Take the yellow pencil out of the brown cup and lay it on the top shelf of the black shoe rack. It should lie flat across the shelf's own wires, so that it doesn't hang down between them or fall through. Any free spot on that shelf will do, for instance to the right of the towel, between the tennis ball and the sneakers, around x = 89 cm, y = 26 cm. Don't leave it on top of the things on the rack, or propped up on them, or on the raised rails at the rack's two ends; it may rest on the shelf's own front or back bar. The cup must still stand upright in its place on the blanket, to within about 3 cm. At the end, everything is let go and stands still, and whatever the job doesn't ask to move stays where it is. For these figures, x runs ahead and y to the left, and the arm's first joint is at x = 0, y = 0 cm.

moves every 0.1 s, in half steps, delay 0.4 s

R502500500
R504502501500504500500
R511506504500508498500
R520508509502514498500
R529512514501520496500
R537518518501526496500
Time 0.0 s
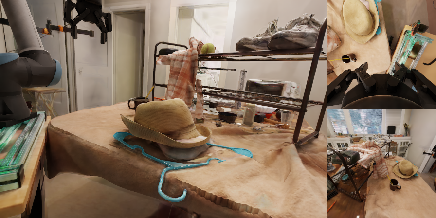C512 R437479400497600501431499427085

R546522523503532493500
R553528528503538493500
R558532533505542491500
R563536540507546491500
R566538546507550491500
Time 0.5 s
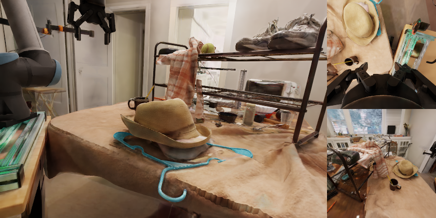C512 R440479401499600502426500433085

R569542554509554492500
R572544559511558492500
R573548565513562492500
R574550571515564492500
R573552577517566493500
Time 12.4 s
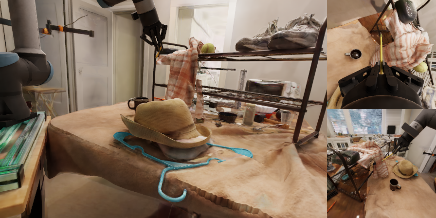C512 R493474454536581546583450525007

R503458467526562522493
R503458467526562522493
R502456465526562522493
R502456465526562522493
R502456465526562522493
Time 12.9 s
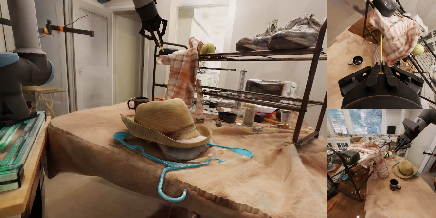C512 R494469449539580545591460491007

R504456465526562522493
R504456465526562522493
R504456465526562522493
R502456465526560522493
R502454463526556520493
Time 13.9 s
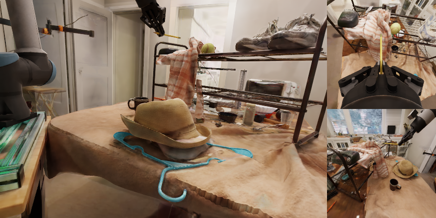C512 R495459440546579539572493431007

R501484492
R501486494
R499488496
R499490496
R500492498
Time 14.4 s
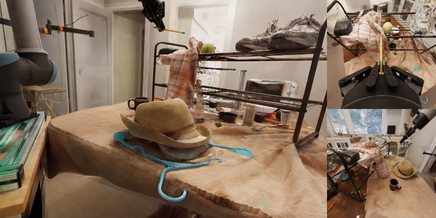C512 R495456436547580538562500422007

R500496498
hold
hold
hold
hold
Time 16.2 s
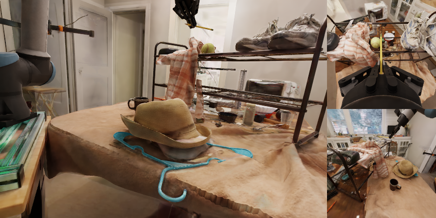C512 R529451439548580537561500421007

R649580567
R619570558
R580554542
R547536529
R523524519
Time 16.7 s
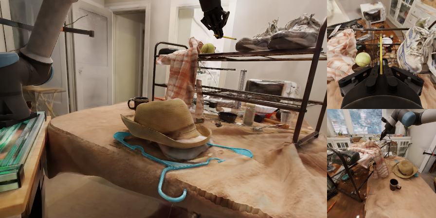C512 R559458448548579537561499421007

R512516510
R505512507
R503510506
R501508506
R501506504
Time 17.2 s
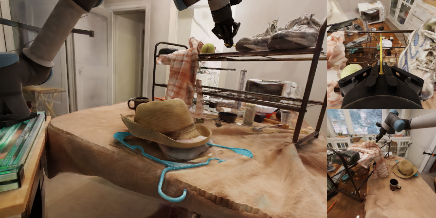C512 R571465453548579537561499421007

R500504502
hold
hold
hold
hold
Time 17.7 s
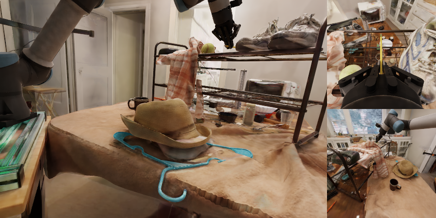C512 R572466454548580537562500421007

R500504500
R500512498
R502516498
R502522498
R502524498
R502524498
R502524500
R502522498
R502520498
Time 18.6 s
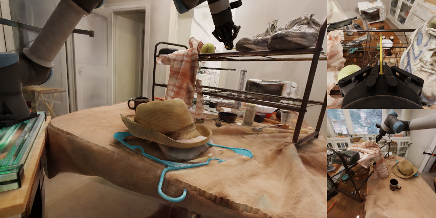C512 R572467454548579537562500421007

R502520498
R502518498
R502518498
R502516498
R500516498
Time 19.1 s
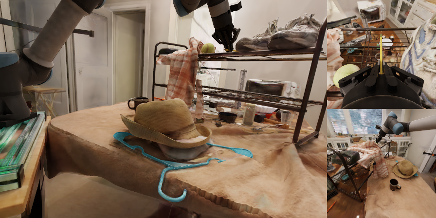C512 R572470454548579537562500421007

R500514498
R500514498
R500514498
R500514498
R500514498
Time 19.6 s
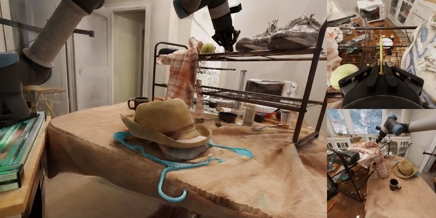C512 R573472454548579537562500421007

R500514498
R500514498
R500514498
R500514498
R500512498
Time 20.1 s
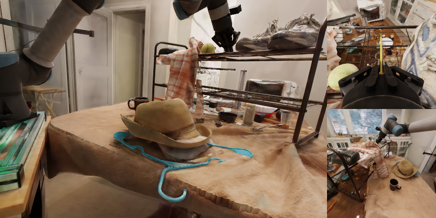C512 R573473454548579537562500421007

R500510498
R500508498
R500506498
R500506498
R502504498
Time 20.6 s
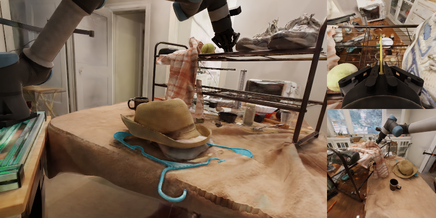C512 R573474454548579537562500421007

hold
hold
hold
R500498498500498500521
R500496498500498500521
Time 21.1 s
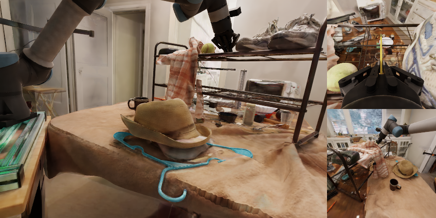C512 R572475454548580537562500421007

R500494498500498500521
R500494498500500500521
R496482499500500500511
R493470497
R491460493
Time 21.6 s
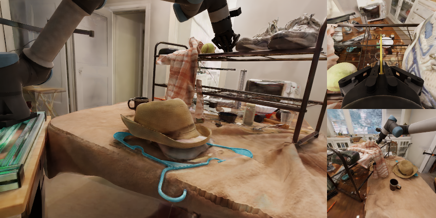C512 R573475454548580537562500422012

R489448492
R487442492
R487438492
R485436492
R485434492
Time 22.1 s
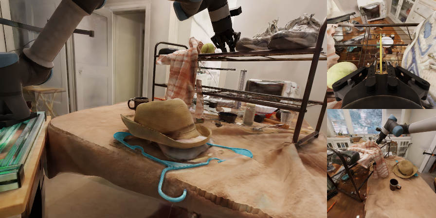C512 R572474453547580538562500422028

R485434492
R485434492
R489444494
R491456495
R493466497
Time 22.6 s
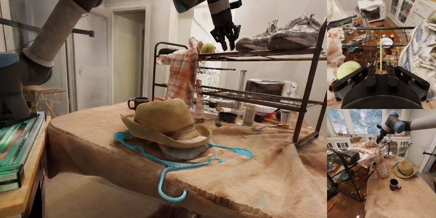C512 R570468452547580537562501422028

R496474499
R496478501
R496480503
R498482502
R498488502
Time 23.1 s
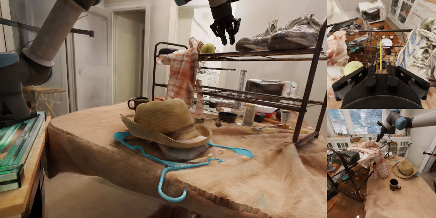C512 R569462450547580537562501422028

R498492502
hold
hold
hold
R500504502
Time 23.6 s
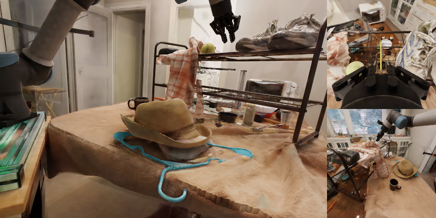C512 R569460450547580537562500422028

R500504502
R500504502
R500504500
R500504500
R500504500
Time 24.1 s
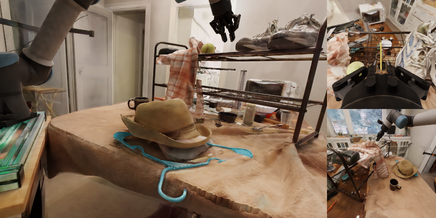C512 R569459450548579537562500422028

R500504500
R500504500
R500504500
R500504500
R500504500
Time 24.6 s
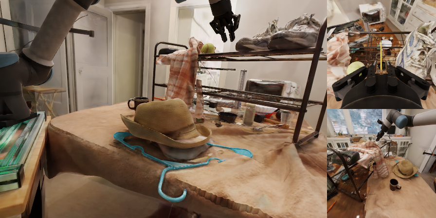C512 R569459451548579538562500422028

hold
hold
hold
hold
hold
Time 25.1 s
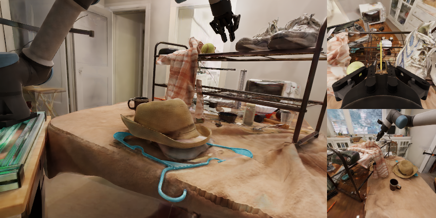C512 R569459451548579538562500422028

done
